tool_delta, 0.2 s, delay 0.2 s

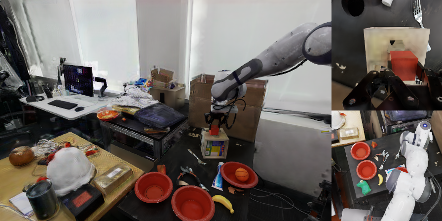R 295 475 862, -3 100 -1, -100 -3 3, 47. Camera 653, 0 38 92, 100 0 0

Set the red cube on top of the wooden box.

R499499501503499500460
